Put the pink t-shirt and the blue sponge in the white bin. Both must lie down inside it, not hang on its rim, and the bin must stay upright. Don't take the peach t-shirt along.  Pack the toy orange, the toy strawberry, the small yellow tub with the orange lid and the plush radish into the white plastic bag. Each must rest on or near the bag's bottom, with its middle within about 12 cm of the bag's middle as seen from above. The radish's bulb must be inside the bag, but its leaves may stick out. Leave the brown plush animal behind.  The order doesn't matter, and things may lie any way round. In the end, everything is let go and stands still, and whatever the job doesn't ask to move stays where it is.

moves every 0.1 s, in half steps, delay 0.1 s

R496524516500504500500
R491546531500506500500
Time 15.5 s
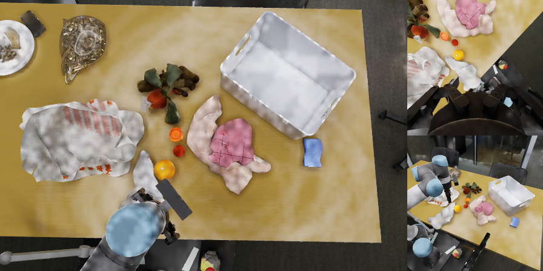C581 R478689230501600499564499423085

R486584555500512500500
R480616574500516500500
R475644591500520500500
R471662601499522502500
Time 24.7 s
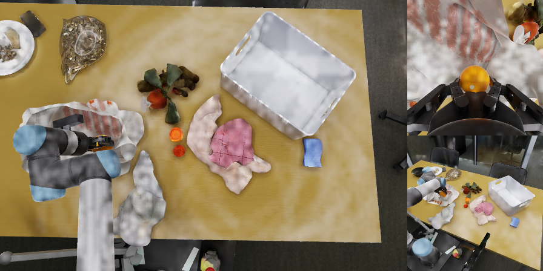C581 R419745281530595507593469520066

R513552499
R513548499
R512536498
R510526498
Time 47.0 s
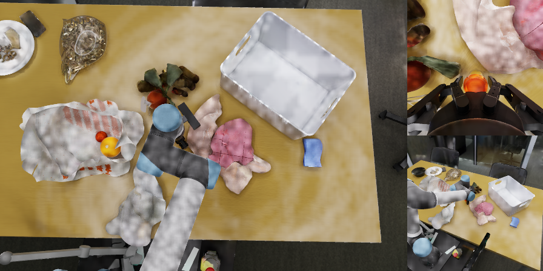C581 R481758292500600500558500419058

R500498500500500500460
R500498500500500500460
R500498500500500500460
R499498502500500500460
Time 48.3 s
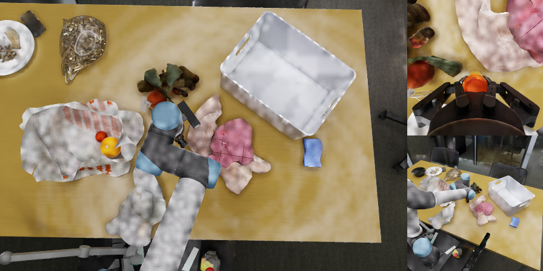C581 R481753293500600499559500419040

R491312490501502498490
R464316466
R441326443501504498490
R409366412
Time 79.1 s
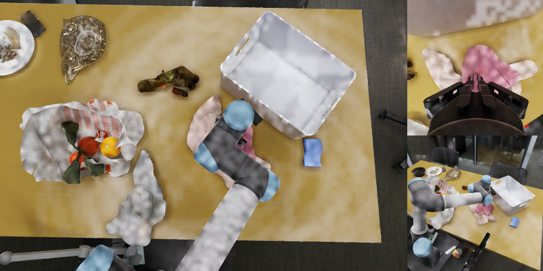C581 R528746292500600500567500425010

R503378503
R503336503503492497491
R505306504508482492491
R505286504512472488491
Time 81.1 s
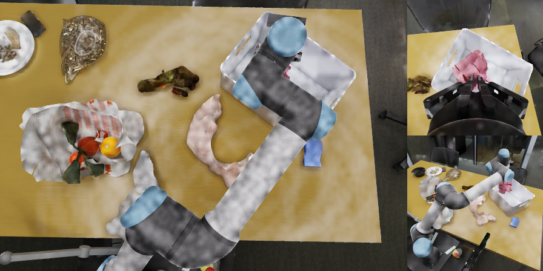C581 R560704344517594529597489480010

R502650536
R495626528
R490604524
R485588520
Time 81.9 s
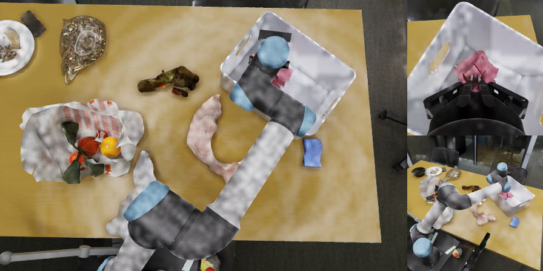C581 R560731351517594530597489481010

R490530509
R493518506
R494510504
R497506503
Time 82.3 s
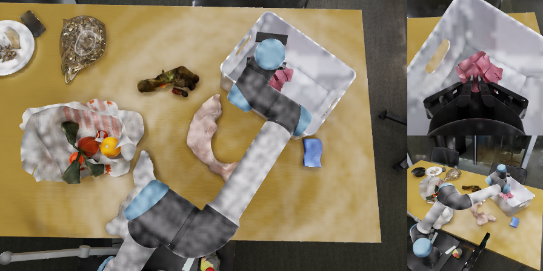C581 R559735351517594530598489481010

hold
hold
hold
hold
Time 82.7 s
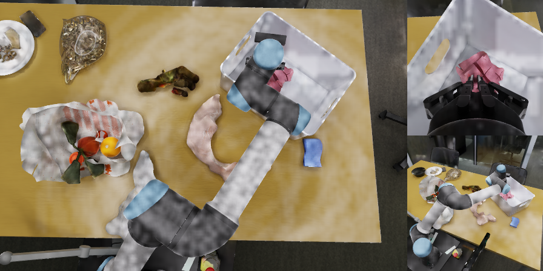C581 R559736352517594530598489481010

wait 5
R500496500500500500525
R500496500500500500525
R500496500500500500525
R500498500500500500525
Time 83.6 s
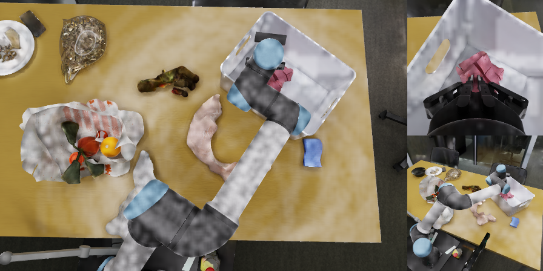C581 R559736352517594529598489481010

R500498500500500500516
hold
hold
hold
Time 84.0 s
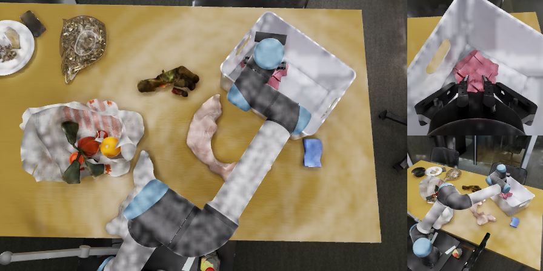C581 R559736352517594529598489481034

hold
hold
R495474491500500500540
R489448485500500500540
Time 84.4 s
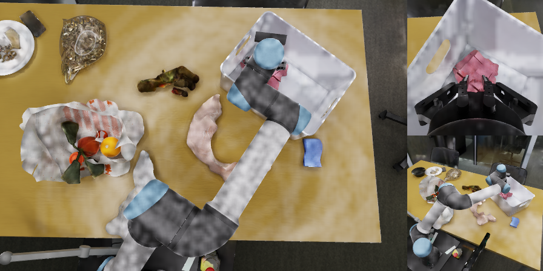C581 R559736352517594529598489481034

R490408461500500500540
R490374442501500498540
R511370405503500499538
R532378372506500502523
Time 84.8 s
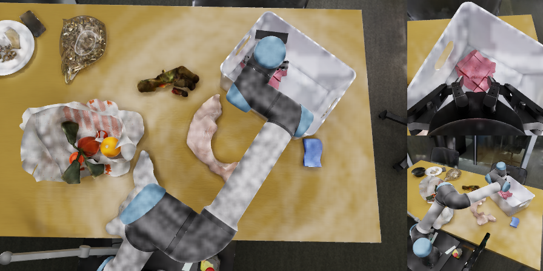C581 R558727348517594529598489481068

R558410346507498503511
R578440329508498506511
R590464321508498506500
R599480316508498506500
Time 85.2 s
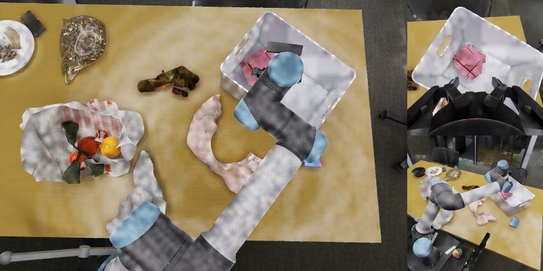C581 R564716332515594531598490481085

R603488315510498506500
R606494314510498506500
R606498314511498505500
R606500314511498505500
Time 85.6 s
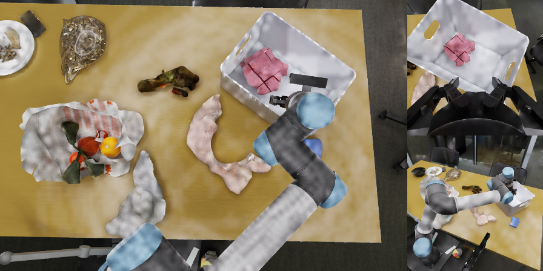C581 R576714310512593535598494482085

R605516316511498505500
R604530318511496505500
R598558328510496506500
R592580337510496506500
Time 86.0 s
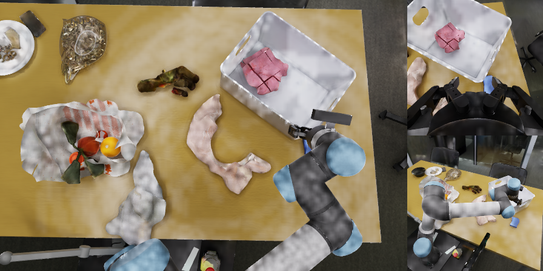C581 R587715291510592538598496483085

R577592361508498506500
R567598381507498503500
R553590405
R543582423
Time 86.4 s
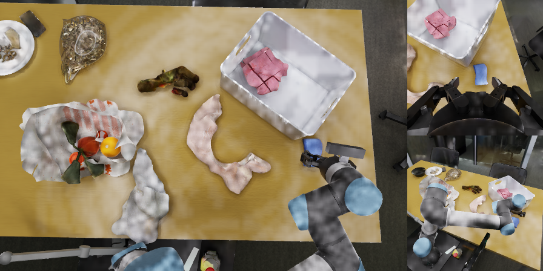C581 R598725272507591542599500484085

R529562447
R518542466
R510526482
R504516491
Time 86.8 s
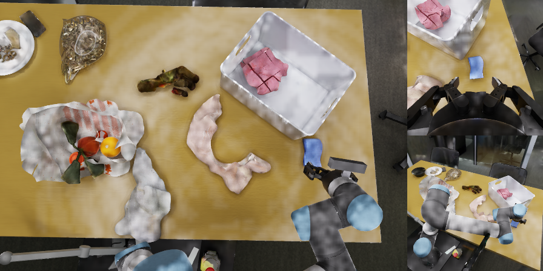C581 R603734264507590543599500484085

R502510494
R501508498
R501506498
R500506500
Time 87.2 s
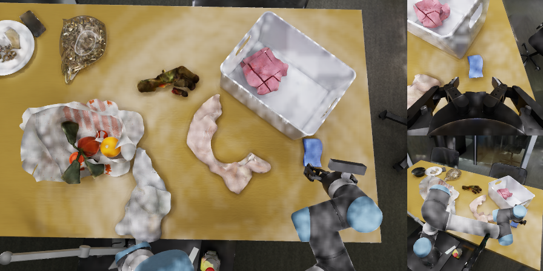C581 R604735263507590543599500484085

hold
hold
hold
hold
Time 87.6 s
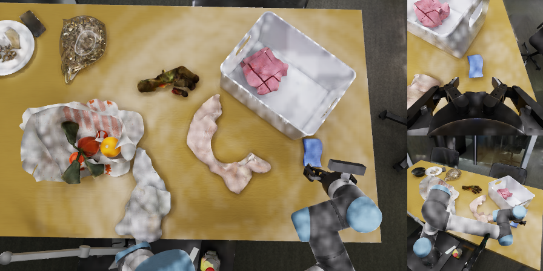C581 R604736263507590543599500484085

hold
R504524510500496500500
R510550524500492500500
R512572533500488500500
R512584540500486500500
R509580541500488500500
R507572540500490500500
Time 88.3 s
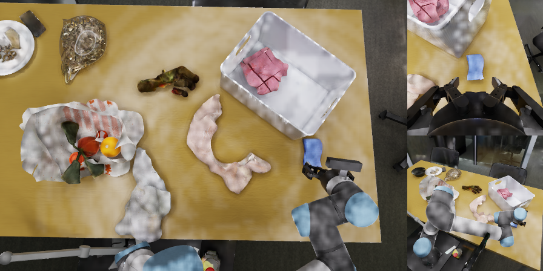C581 R605743266505590543599500488085

R504562536500494500500
R503556534
R503548529
R502544527
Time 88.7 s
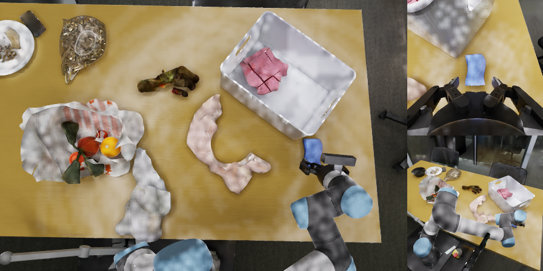C581 R606752270503590543600501491085

R501540524
R502536522
R501526518
R499518513
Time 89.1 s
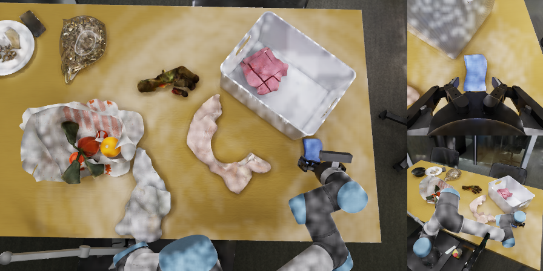C581 R606757272503590544600501491085

R499510508
R500504506
R500502504
hold
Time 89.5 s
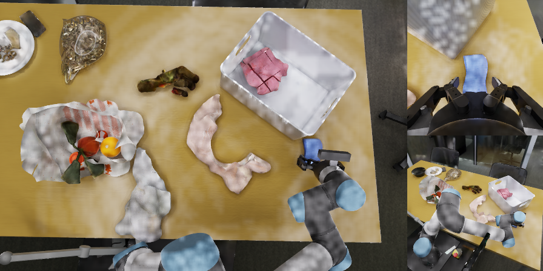C581 R606759273503590544600501491085

hold
hold
hold
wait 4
R501498498500500500460
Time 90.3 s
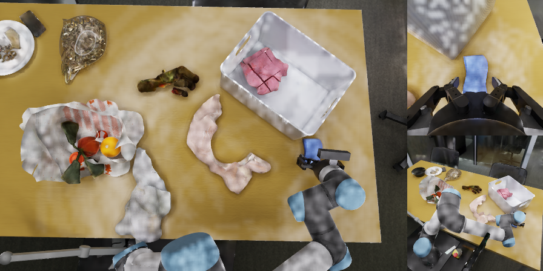C581 R606759274503590543600500491085

R499500497500500500460
R498500499500500500460
R498500499
R498500499500500500460
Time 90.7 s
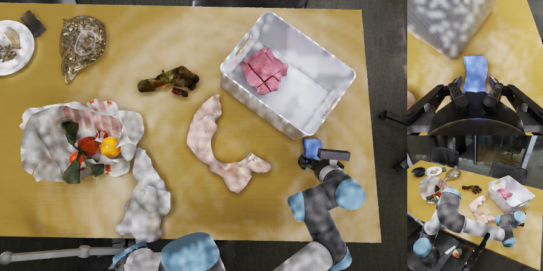C581 R606759274503590543600500491064

R500500500500500500460
R498500499500500500460
R498500499500500500460
R498500499500500500460
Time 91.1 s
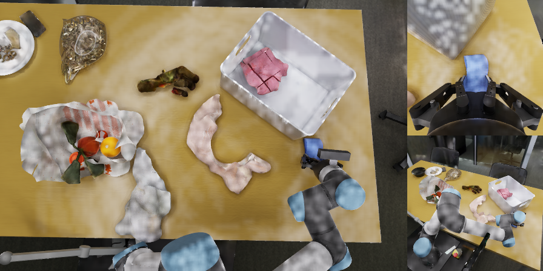C581 R606759274503590543600500491048

R500498500
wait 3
R502468496
R503438493
R505390487
R508350482
R509318478
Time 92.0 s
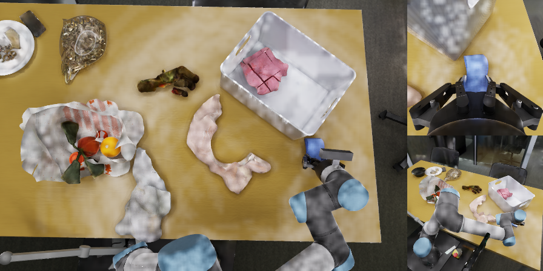C581 R606753273503590543600500492048

R508296475
R507284479498512499490
R504278484496522500490
R484308532493532501490
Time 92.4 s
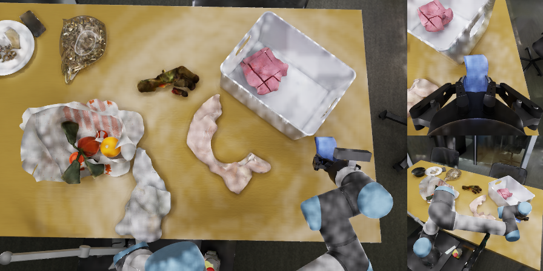C581 R607730271504590543600500490048

R465340579490538502490
R444390628490540502490
R429432665490542502490
R420466686490542504490
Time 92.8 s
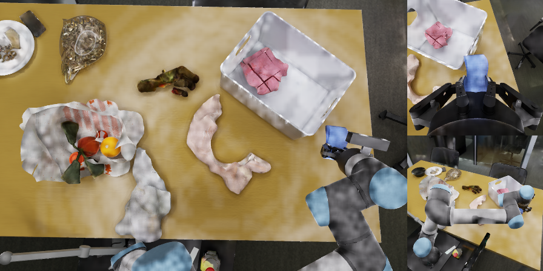C581 R605711276508592539598501478048

R415486699490542504490
R413508702488542504490
R413524702488542504490
R431578666488542504490
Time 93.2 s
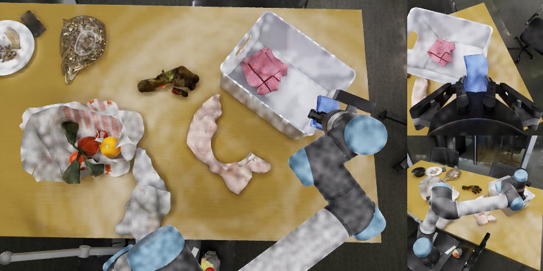C581 R595706298513593534592501462048

R446626629488542504490
R467666584490536502490
R484692550492532503490
R494686526495522502490
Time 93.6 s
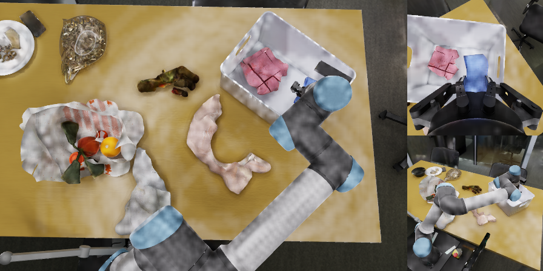C581 R587718317518595526583499445048

R498676510496514500490
R500648504497508501490
R500626500
R500606500
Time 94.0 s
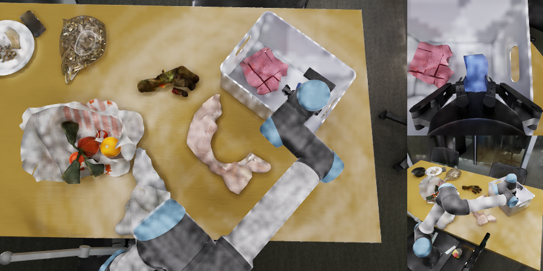C581 R587738319519595523579499439048

R500592500
R500580500
R500572500
R500564500
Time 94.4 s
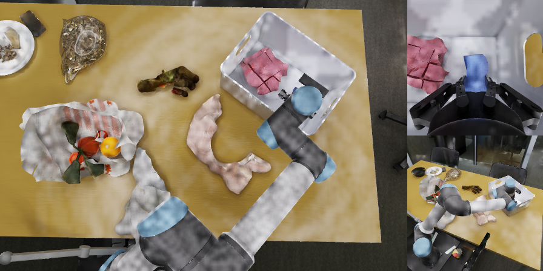C581 R587748319519595523579499438047

R500560500
R500548500
R500536500
R500526500
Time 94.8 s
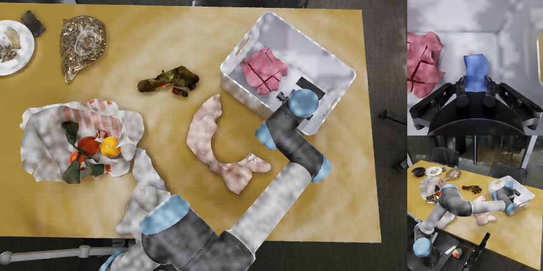C581 R587753319519595523579499438047

R500518500
R500514500
R500508500
hold
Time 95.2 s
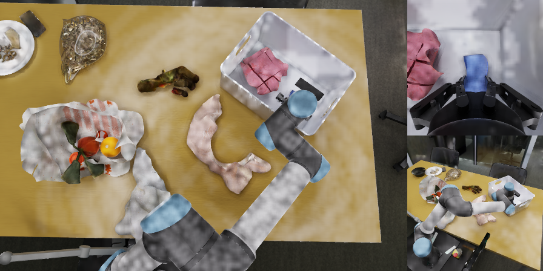C581 R587756319519596522579499438047

hold
hold
hold
R500498500500500500533
R500496500500500500533
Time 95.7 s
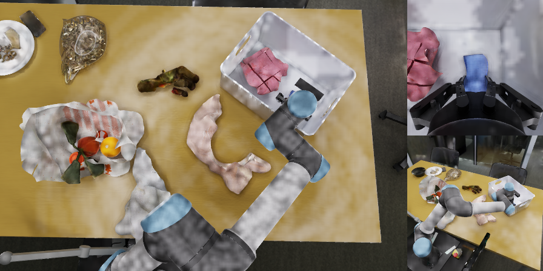C581 R587756319519596522579499438047

R500496500500500500533
R500496500500500500533
R500496500500500500529
R500496500500500500513
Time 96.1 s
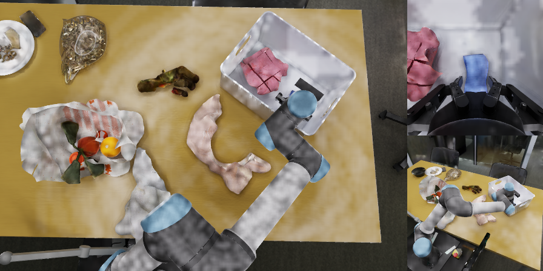C581 R587757319519596522579499438073

R500496500
R500496500
R500496500
R502496501
R502496501
R502496501
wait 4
R495470496
R493442491
R489396485
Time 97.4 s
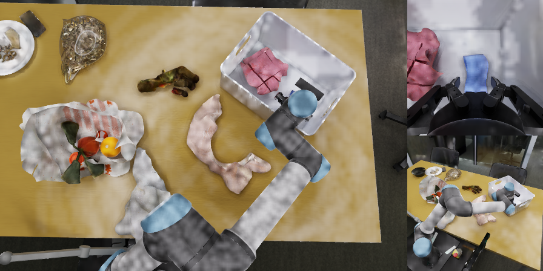C581 R587755319519596522579499438080

R484360480
R482328475497500501500
R479306472496502505500
R461306458493504506500
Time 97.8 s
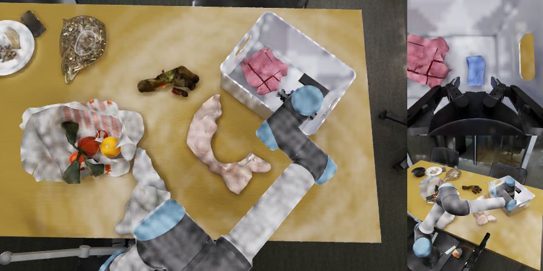C581 R585744318519596522579499438080

R444310446492506508500
R406356424492506508500
R374398406492506510500
R347440395490506509500
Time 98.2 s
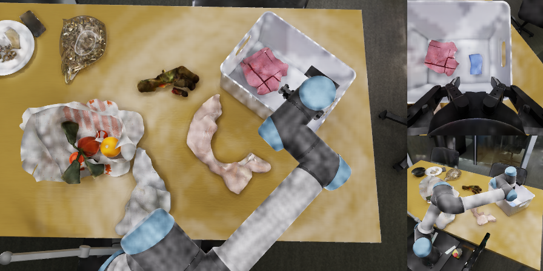C581 R579719312516597519577499437080

R331470386490506509500
R320488381490506509500
R317498378490506509500
R315502377489508511500
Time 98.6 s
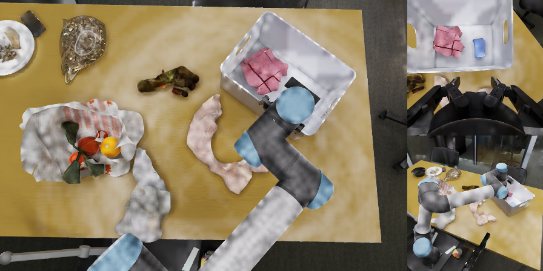C581 R563713300514598515576499435080

R315504377489508511500
R315508377489508511500
R315510377489506511500
R317526378492506510500
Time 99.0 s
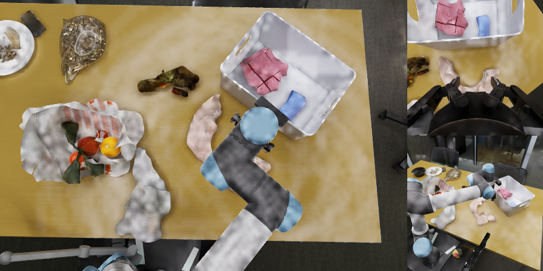C581 R538713284509599510574500432080

R320542381492506510500
R322558382492506510500
R325572384489506511500
R328580387489506511500
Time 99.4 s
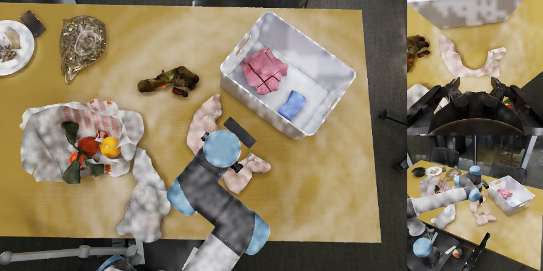C581 R517717270506600506572500431080

R332584389489506511500
R347578399492506510500
R361572407492504508500
R383560423496504505500
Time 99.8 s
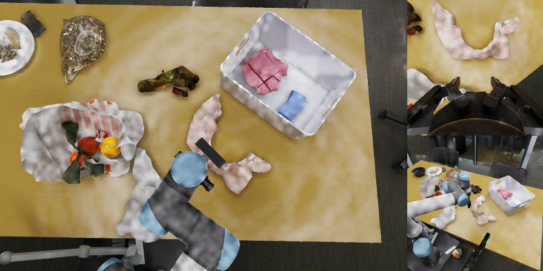C581 R497726257502600502570500429080

R400552434
R430538454
R454526470
R474516485
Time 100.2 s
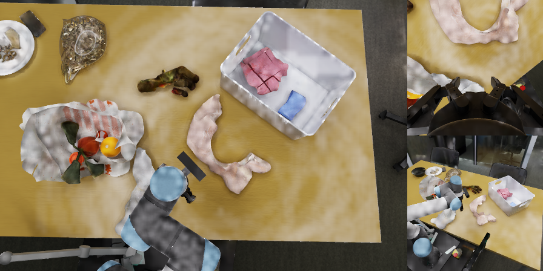C581 R485732249500600500569500428080

R486510492
R493506497
R496504498
hold
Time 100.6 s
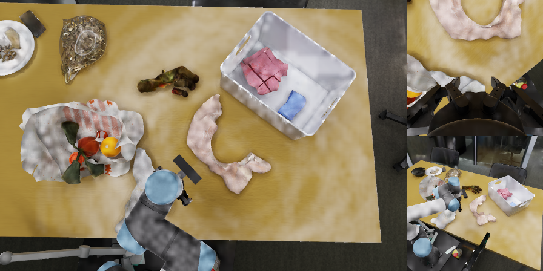C581 R483733247500600500569500428080

hold
hold
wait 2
R502520501500500500460
R500542500500500500460
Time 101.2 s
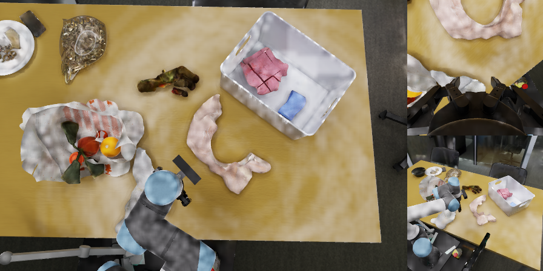C581 R482734247500600500569500428080

R498574499500500500460
R497602497
R496610494500500500460
R494610493500500500460
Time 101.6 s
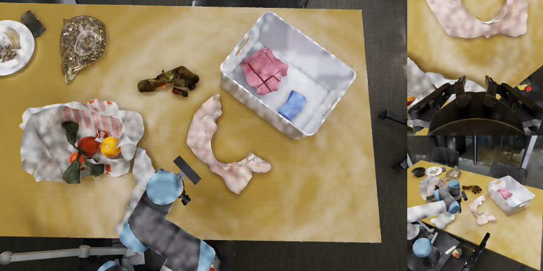C581 R482741247500600501569500428046

R485590485498500499460
R477568477498500499460
R472544469497500501471
R469526461499500502485
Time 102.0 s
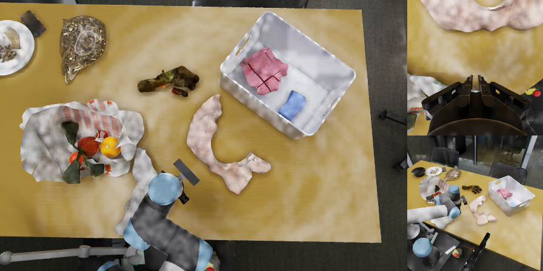C581 R481751246500600501569500428015

R472514458
R472508458
R476504460
R478502460
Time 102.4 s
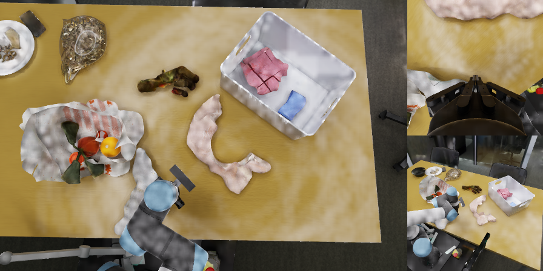C581 R478754241500600500569500428001

R484502470
R490502478
R495502487
R497502492
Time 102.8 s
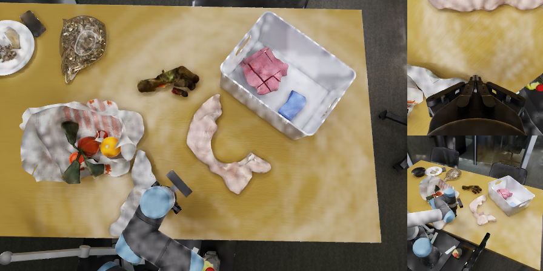C581 R475754238500600501569501428001

R500500496
hold
hold
hold
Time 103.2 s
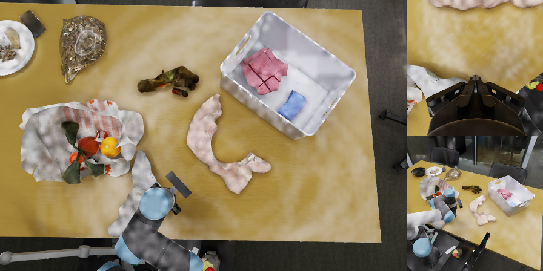C581 R475754237500600500569501428001

hold
hold
R521486522500500500540
R542470544501500498540
R571440569500500500540
